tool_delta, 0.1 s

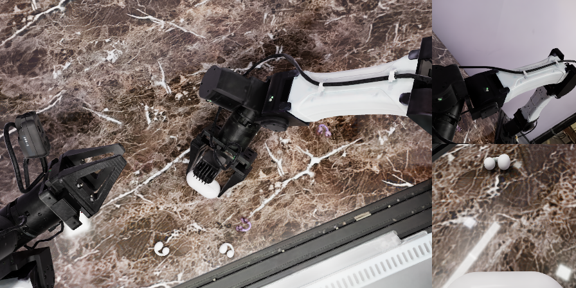R -21 738 72, -52 48 -71, -81 0 59, 68. L -136 524 81, 83 -10 55, 25 -81 -53, 40. Camera 753, 0 98 19, 100 0 0

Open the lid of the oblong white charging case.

R500499498500500501496 L500500500500500500501
